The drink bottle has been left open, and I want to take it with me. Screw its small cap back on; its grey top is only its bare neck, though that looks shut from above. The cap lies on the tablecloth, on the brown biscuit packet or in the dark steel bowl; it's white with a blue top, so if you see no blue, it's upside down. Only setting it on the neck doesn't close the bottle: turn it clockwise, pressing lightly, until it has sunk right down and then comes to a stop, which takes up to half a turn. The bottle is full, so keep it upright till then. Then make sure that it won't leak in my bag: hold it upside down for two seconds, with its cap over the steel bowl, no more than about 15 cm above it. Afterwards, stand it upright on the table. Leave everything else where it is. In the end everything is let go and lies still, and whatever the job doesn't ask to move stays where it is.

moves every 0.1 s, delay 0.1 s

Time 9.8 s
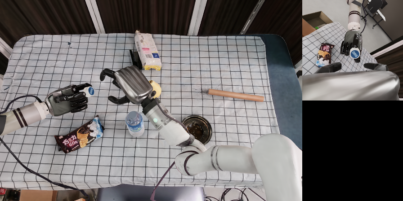C567 R460638316410543499469437571050e556601259 L447643315591458501529564571030e381603233

R482504497
R490501498
R495500498
R498499499
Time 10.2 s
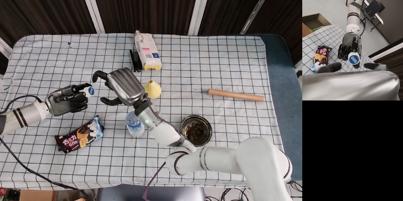C567 R456640315409542499469436570050e552605259 L447643315591458501529564571030e381603233

R498498499
R498498500
R498498500
hold
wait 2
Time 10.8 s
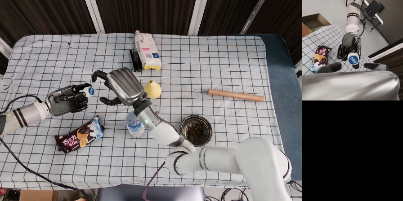C567 R456639315409542499469436570050e551605259 L447643315591458501529564571030e381603233

R497501500
R494502500
R490504500500500500496
R489504500
R490504499
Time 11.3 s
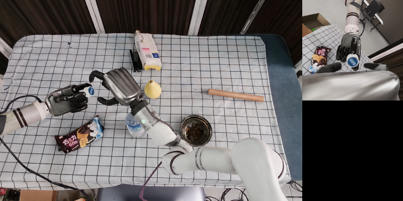C567 R453640315409542499469436570050e549607259 L447643315591458501529564571030e381603233

R492504499
R493504500
R493504500
R495502500
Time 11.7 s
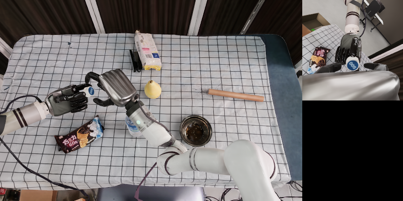C567 R450642315409542499469436570050e546608258 L447643315591458501529564571030e381603233

R496502499
R496502500
R497502500500500500460
R499501500500500500460
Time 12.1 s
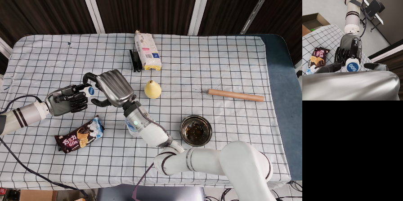C567 R448642315409542499469436570029e545609258 L447643315591458501529564571030e381603233

R500500500500500500476
R500500500499500500476
R500500500499500500476
hold
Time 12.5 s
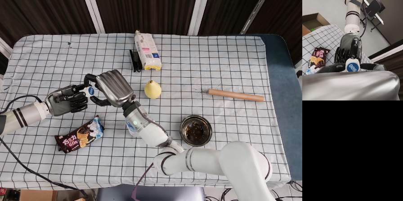C567 R448642315409542499469436570029e545609258 L447643315591458501529564571030e381603233

hold
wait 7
L500500500500500500514
hold
hold
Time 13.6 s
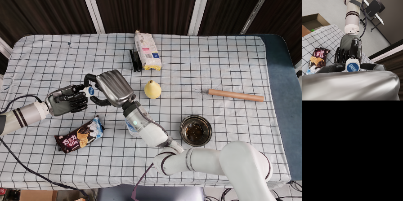C567 R448643315409542498469436571029e545609258 L447643315591458501529564571032e381603233

L500500500500500500493
L500500500500500500492
hold
hold
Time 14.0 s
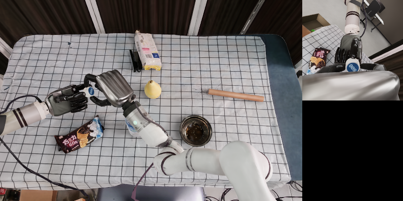C567 R448643315409542498469436571029e545609258 L447643315591458501529564571031e381603233

hold
hold
R502499500 L498501500500500500520
R504498500 L496502500500500500520
R511499499503497496490 L490506499500500500522
